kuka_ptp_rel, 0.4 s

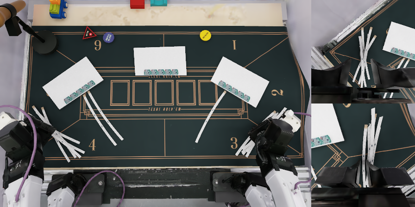R joints -16 58 15 -11 18 25, 199 -401 20, 45 -45 -77, -71 -70 -1, 19. L joints 26 55 25 -23 -17 -22, 193 440 73, 38 50 -77, 80 -60 0, 65. Camera 209 17 813, 12 -1 -99, -1 -100 1

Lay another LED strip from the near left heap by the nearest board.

R: GRIP(18.7)
L: PTP_REL {A1 0.18, A2 1.15, A3 -0.98, A4 4.41, A5 -0.83, A6 -0.92}
L: GRIP(58.1)
